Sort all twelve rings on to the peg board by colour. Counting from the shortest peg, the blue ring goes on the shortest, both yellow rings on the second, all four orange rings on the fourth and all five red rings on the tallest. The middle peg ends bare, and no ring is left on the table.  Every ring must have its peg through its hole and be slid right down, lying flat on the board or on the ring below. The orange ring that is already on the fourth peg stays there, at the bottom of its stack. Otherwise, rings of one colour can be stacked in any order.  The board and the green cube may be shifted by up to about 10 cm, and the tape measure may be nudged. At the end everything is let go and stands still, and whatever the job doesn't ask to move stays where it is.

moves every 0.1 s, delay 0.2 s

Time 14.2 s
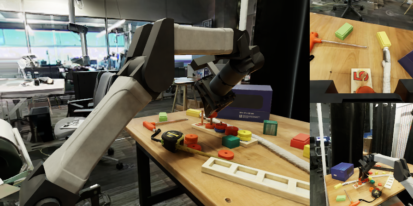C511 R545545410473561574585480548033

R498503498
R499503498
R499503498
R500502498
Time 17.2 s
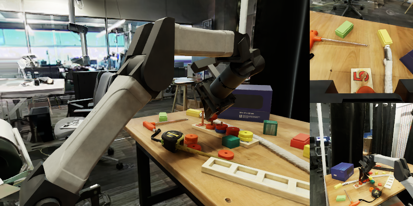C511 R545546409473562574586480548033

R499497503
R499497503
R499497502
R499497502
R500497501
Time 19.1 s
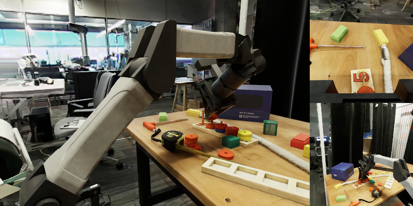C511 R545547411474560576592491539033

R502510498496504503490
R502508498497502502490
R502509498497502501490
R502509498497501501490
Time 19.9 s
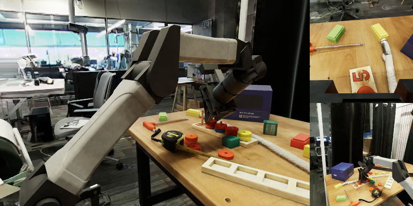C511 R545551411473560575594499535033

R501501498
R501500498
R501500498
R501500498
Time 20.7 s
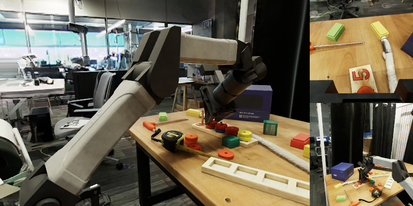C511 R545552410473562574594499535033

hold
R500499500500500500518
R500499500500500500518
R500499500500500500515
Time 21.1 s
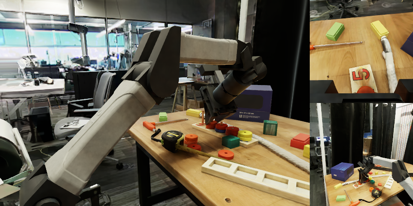C511 R545552410473562574594499534035

hold
hold
hold
hold
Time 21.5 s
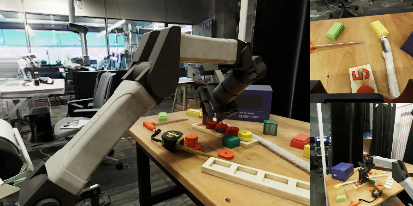C511 R546551410474562574594499534050

R500493501501500499500
R500486500502500498500
R499476500504500495500
R498466500505500493500
R497461499505500493500
R496458498505500493500
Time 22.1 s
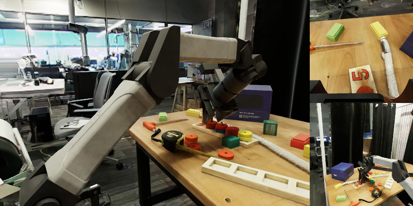C511 R546550410474562574594498534050

R501457494505501492500
R506456490505502491500
R514462480503503491500
R522468469502505492500
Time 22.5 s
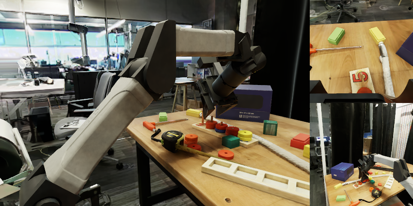C511 R546544410476561576594494534050

R524475469501505492500
R521486471500504494500
R514495478499502496500
R510501482498501498500
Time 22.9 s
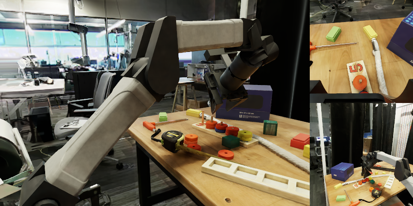C511 R552539401483562577596492527050

R509504485
R511506486498501498500
R509510489498501500500
R507511492
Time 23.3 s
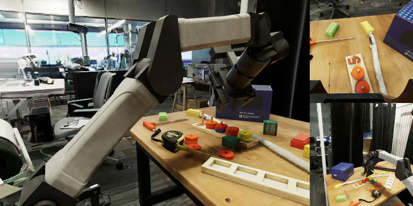C511 R554539396484563576596493526050

R505511494498500500500
R503510494499500501500
R503512493498500501500
R503513493
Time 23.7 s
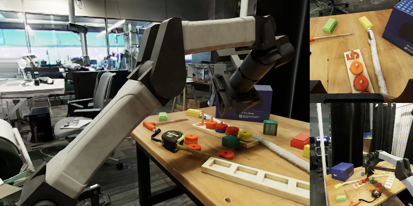C511 R555541395484565575597494525050

R502512493
R501511494
R501511495
R501511495
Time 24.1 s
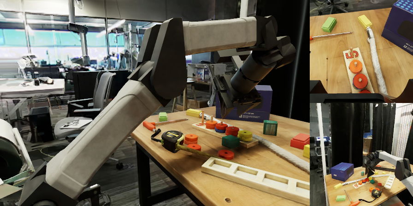C511 R556542394485565575597494525050

R500511496
R500510496
R500506498
R501502499
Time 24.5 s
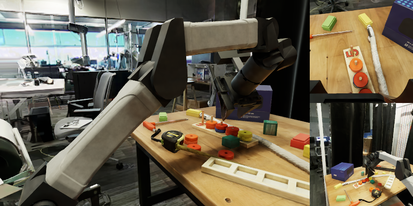C511 R555544393484566574597496525050

hold
hold
hold
hold
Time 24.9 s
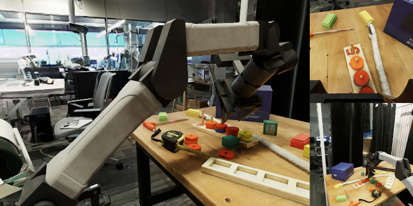C511 R555545393483566573597496526050

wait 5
R501504500500500502500
R503509500499500503500
R504512500499500503500
R504508501
R503502501501499500500
R502500501501499500500
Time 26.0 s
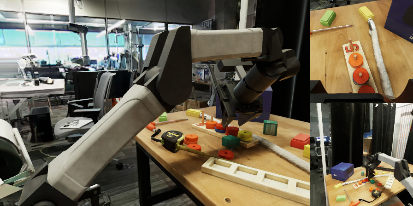C511 R556550392481566572597501525050

R502503502
R502504502500500501500
R501504502
R502503503
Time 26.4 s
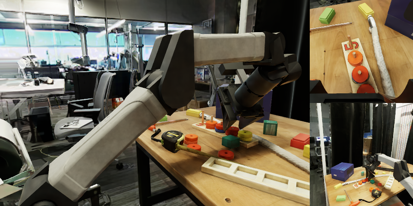C511 R556551392480567572597501525050

R501500502
R501499502
R501499503
R501499502
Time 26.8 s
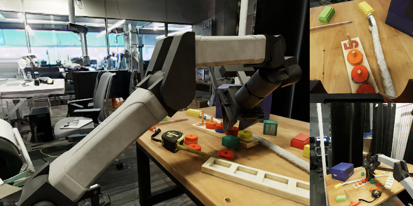C511 R556552392480567572597502525050

R501498502
R501499502
R501498502
R501498502
R501497502
R500497502
R500498501
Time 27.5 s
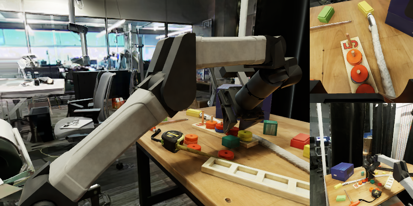C511 R557552392480567572597502525050

hold
hold
hold
hold
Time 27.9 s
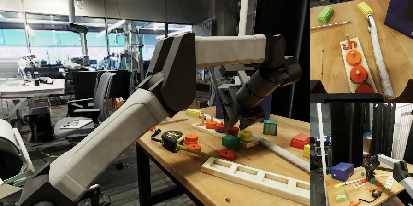C511 R557552392480566572597501525050

R499500501500500501469
R499499501500500500469
R498499500500500500483
R499499500500500500487
R499494499500500499487
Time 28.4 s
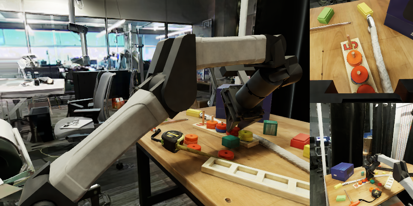C511 R557552393480566572597502525033

R499489499501500498487
R499482499502500496490
R498474499502500495490
R497466499503499493490
R497459499504500492490
R497455499504500491490
R497455499504500490490
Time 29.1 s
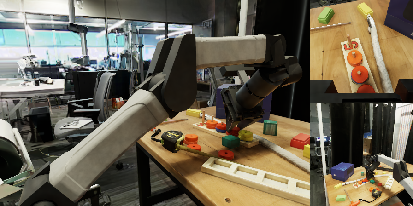C511 R557551392480566572597501525033

R497460499504500491490
R497465498503500493490
R492468508503498492490
R487469518503497491490
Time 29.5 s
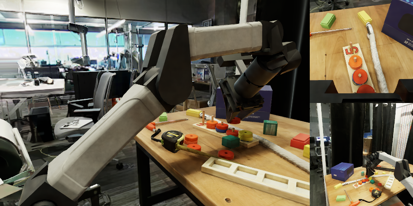C511 R557543392484565574597495525033

R481469528503495489490
R471472536502494490490
R469478536501494492490
R470486531500495494490
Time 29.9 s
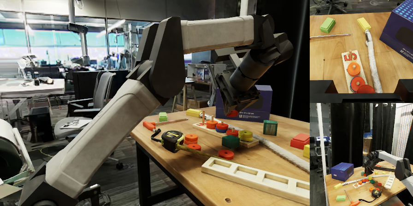C511 R554539400487563576595485529033

R475491523500497495490
R479493517499498496490
R482491513499499496490
R485488511500499495490
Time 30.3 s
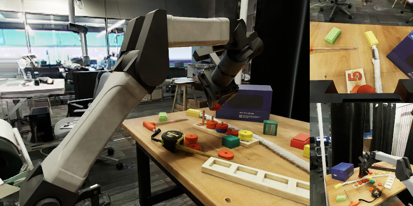C511 R547539411484563576592482535033

R488486506500500496490
R489487503500500497490
R491489503500500497490
R491490503500499497490
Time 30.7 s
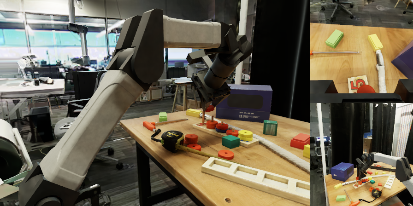C511 R544540415483564575591481536033

R491491504500499497490
R491492505500499497490
R491494505499499497490
R491494503
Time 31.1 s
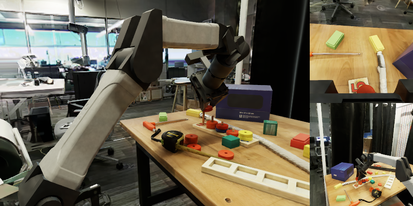C511 R543541416483564575591481537033

R493494501
R495493499
R495492499
R496492499
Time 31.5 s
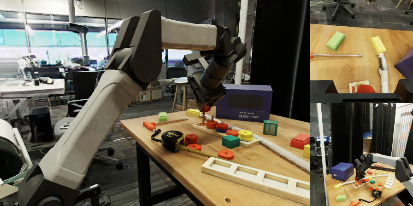C511 R542542418482564574591481538033

R496491499
R496492499
R497492499
R498492499
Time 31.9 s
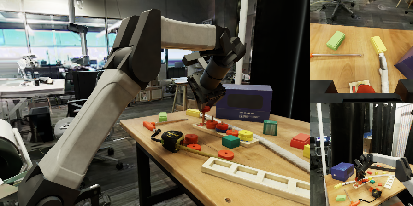C511 R541542417483565574590480538033

R499495499
hold
hold
hold
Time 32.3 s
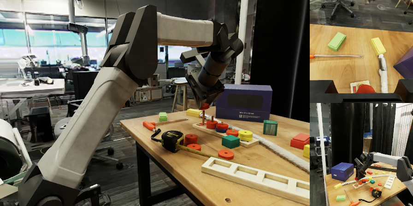C511 R541539417484565574590479538033

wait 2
R500501501501500501490
R499501502
R498502501501499502490
R498503501
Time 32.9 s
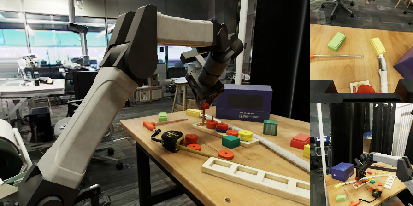C511 R541540417484565574590479538033

R498504501500499502490
R498505501
R499506501
R499508501500499503490
R499509501499499503490
R499510502499499503490
R499510502499499503490
R499510502499499503490
R499510502499499503490
R499510502499499503490
R499510502499499503490
R500509502
R501508502
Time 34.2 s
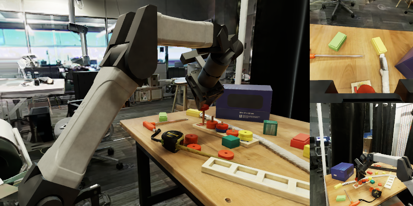C511 R540541417483565574590480538033

R502504502
R502502501
R502502500
R502502500
